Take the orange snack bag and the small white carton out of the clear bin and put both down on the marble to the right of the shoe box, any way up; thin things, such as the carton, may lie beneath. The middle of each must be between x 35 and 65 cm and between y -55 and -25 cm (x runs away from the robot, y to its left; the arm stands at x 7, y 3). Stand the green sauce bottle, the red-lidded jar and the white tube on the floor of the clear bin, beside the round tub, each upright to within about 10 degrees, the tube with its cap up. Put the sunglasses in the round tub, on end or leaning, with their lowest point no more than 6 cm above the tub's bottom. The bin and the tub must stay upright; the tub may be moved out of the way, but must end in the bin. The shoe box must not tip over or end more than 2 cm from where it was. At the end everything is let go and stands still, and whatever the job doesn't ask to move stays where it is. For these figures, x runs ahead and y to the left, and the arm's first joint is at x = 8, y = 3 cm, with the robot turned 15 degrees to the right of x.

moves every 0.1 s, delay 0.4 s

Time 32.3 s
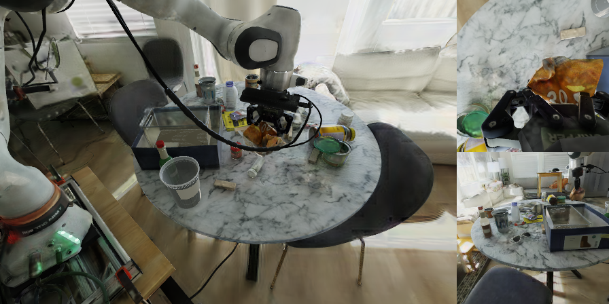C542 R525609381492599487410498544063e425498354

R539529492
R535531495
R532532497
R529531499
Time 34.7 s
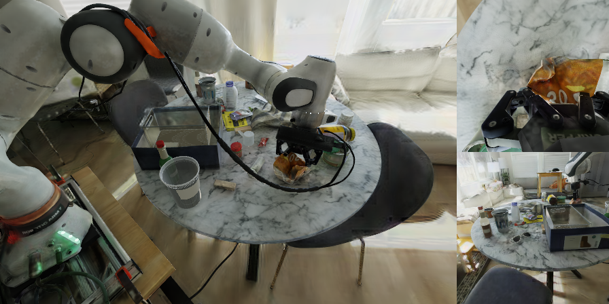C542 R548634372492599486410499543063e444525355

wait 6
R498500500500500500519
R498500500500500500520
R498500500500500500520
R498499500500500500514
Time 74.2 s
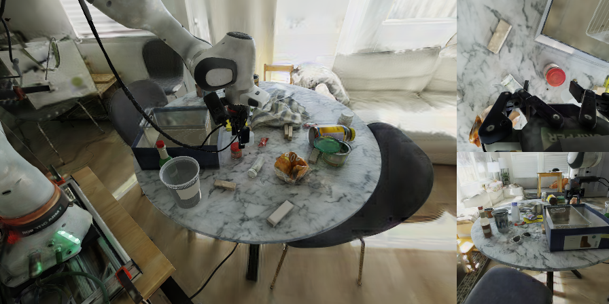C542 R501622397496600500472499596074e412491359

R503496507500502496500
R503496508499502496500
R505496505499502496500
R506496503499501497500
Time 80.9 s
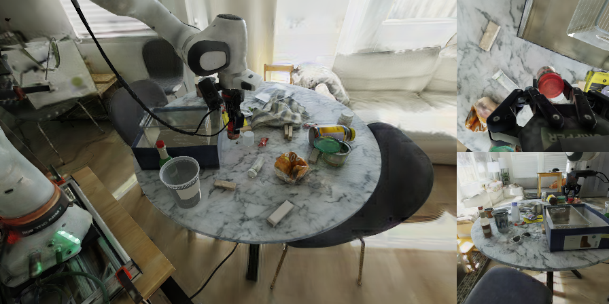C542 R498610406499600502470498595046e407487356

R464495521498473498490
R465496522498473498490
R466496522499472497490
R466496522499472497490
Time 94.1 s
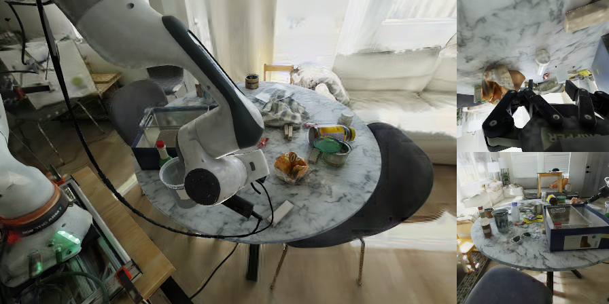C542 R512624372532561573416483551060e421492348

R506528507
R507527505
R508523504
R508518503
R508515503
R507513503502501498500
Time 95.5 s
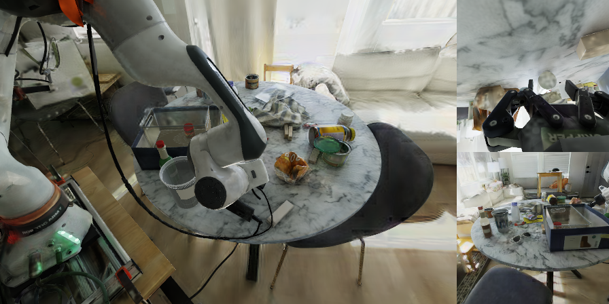C542 R513639377531563571416483551060e428501353

R503500501503501499500
R502500501
hold
hold
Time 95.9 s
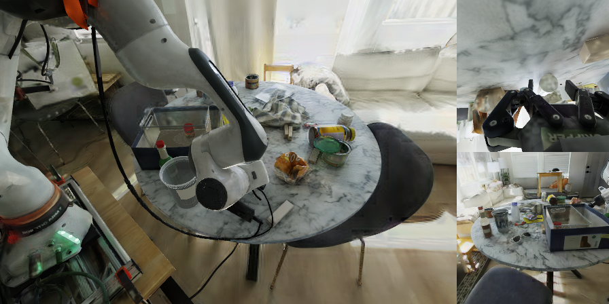C542 R514640377531563571416483551060e429502354

hold
hold
hold
hold
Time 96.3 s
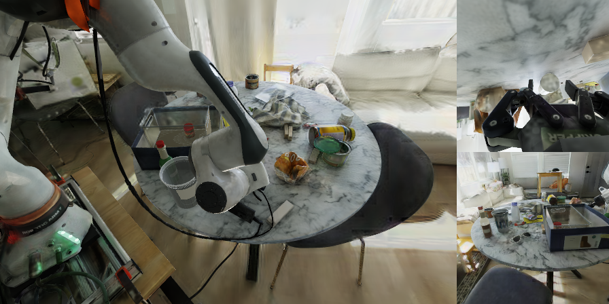C542 R514640377532561573416483552060e430503353

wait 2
R500500500500500500460
R500500500500500500460
R500500500500500500460
R500500500500500500460
R500500500500500500460
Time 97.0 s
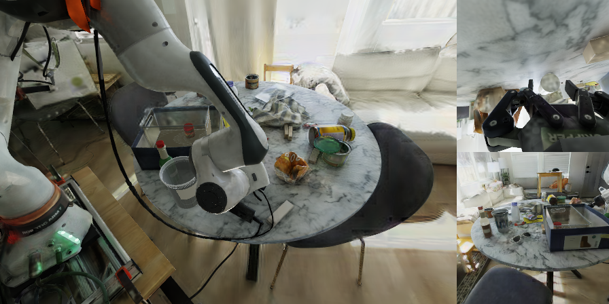C542 R514640377532560573416483551059e430503353

R500500500500500500467
R500500500500500500467
R500500500500500500467
hold
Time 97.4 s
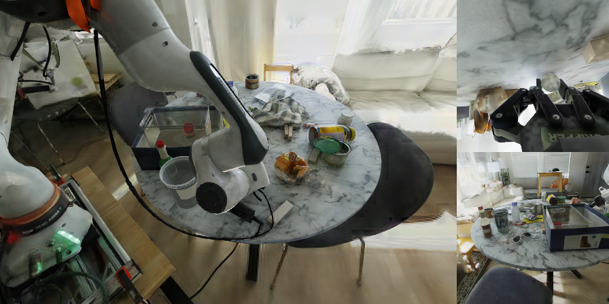C542 R514640377532560573416483551033e430503353

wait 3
R500486500
R500472500
R499450500
R497431499
R489420501495500502490
R479416505492500502490
R466426513486499503490
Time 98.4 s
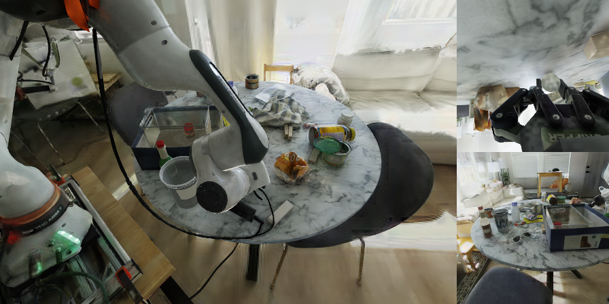C542 R515638378533560573416483551033e429501353

R456439518482498503490
R449453522478497503490
R447462522476497503490
R452469520478497502490
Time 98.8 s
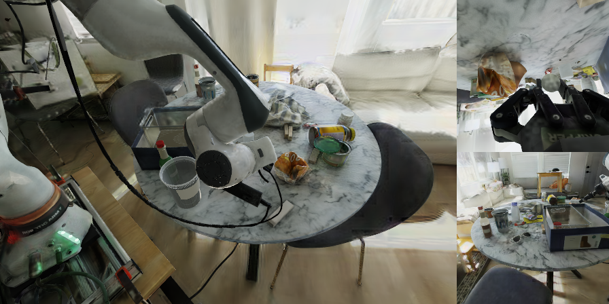C542 R517618378532563571415487551033e418491348

R457472517480497502490
R463475513483498501490
R467477510484498501490
R469478509486499501490
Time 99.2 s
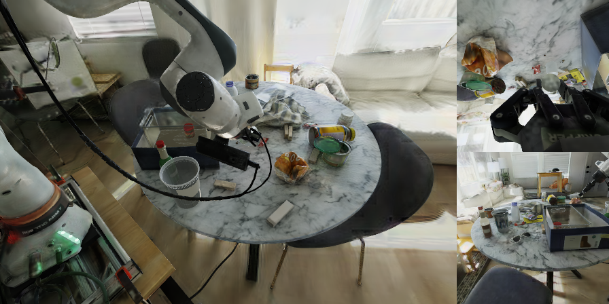C542 R506605386527579555413496549033e402480342

R470479510487499501490
R469478513486499501490
R468477514485498501490
R463475516482497503490
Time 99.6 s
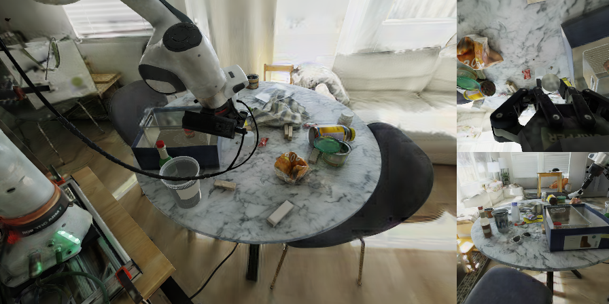C542 R497600391523589539410503544033e393476337

R460474516480496504490
R472478510485498503490
R475478511484498503490
R474480511481497504490
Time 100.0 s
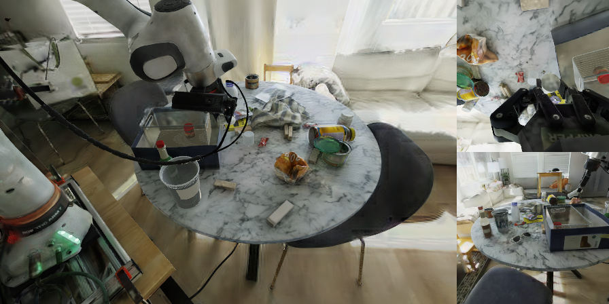C542 R489595396520595524408509539033e389475332

R470481515477496505490
R468481521475496505490
R469485524474495505490
R470490526474495505490
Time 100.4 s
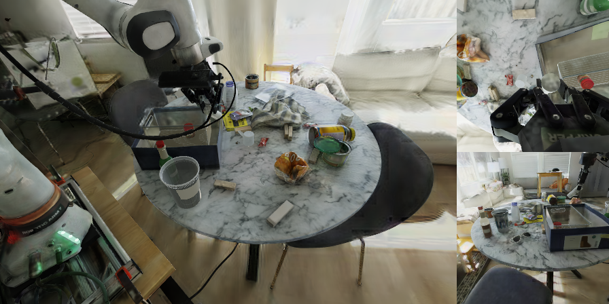C542 R478590401515599509406511531033e385474331

R472495526474495505490
R474498526474495506490
R475499526474495506490
R476500527474496506490
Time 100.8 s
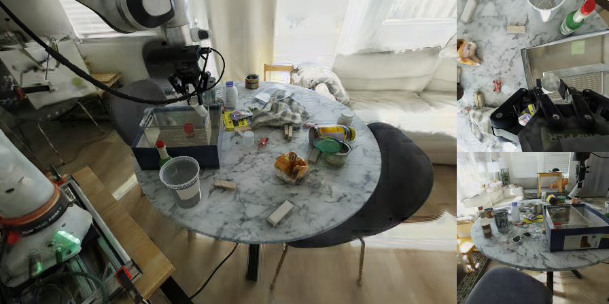C542 R466585407507599486403510521033e385474336

R478502527475496506490
R479504526476496505490
R486513522480497503490
R492521518484498501490
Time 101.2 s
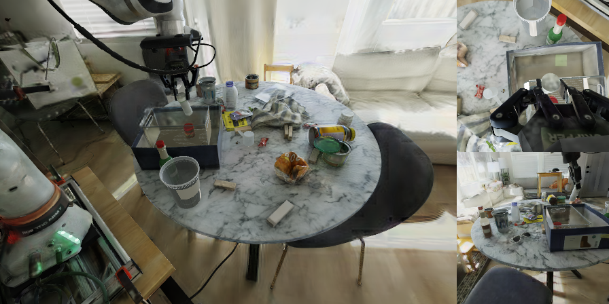C542 R454585413500593463401505511033e389478347

R499530512489500499490
R504535507492501498490
R506536503495501497490
R507537503497501496490
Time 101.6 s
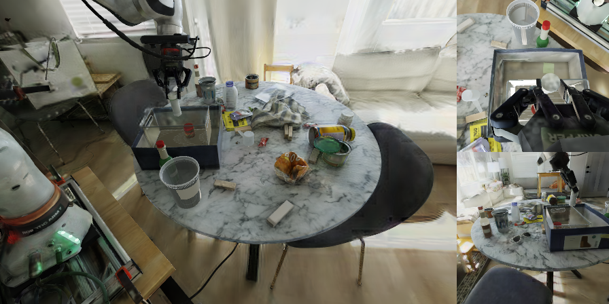C542 R445588420495583445400498505033e394484361

R507537504499501495490
R507536504499501494490
R507535503499501494490
R507533501499501494490
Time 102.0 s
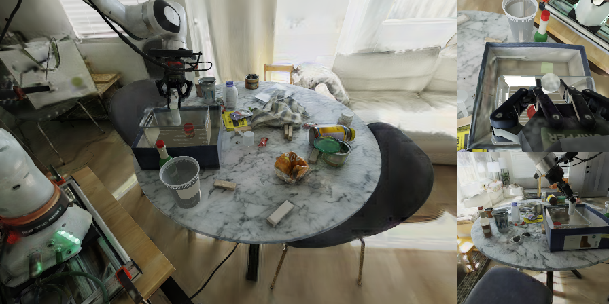C542 R443599421493579439400495505033e397490370

R507523501500500495490
R506521500500500495490
R507518500500500495490
R507517500500501494490
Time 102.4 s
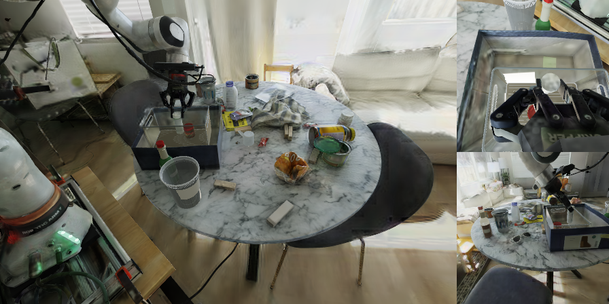C542 R444610422493578438400495505033e400494374

R507514499500501494490
R506513499500501495490
R506511499500500495490
R506510499500500495490
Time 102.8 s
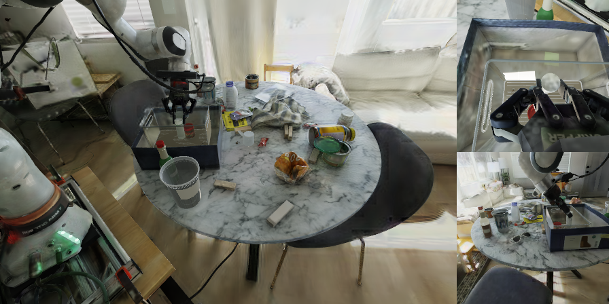C542 R444617422493578438400494505033e401497376

R506510499500500495490
R506511498500501495490
R506511498500501494490
R506508498500501494490
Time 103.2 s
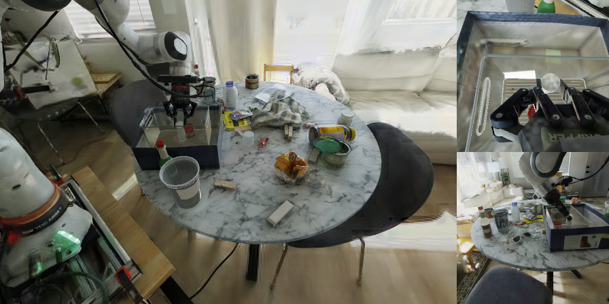C542 R444620422493578438400495505033e402499378

R506505498500500495490
R506502498500500495490
R506501498500500495490
R506500498500500495490
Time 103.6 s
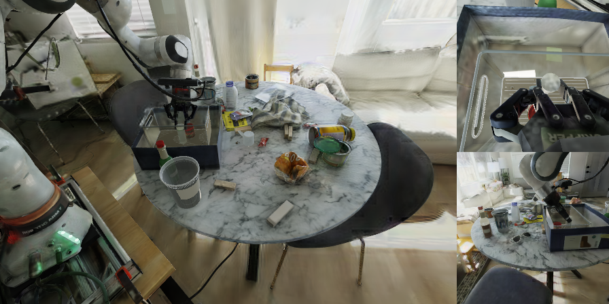C542 R444623423493578438400495505033e402500379

R506500498500500495490
R504500498500500496490
R502500498500500497490
hold
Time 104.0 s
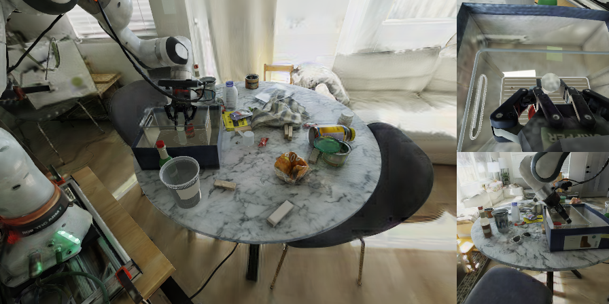C542 R444624423493578438400495505033e402500379

R500498499
R499497500
R499497500
R499497500
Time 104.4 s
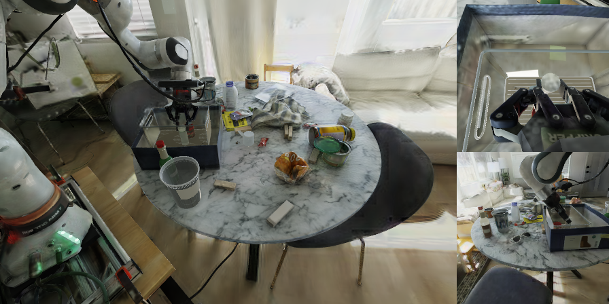C542 R445625422496579438400498505033e402500379

R499498499
hold
hold
hold
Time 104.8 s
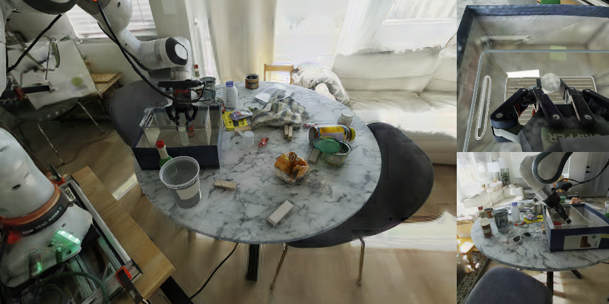C542 R445625422496579438400499505033e402500379

hold
hold
R500500501500500500514
R500500501500500500513
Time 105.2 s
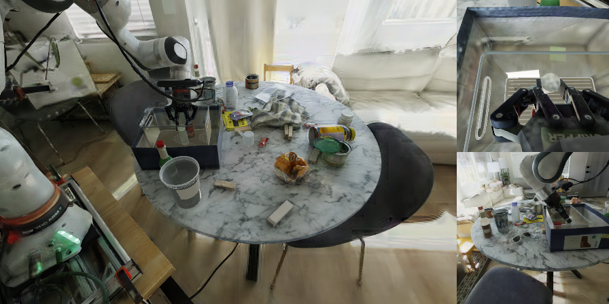C542 R445624422496579438400499505033e402500379

R500500501500500500513
R500500501500500500508
hold
hold
hold
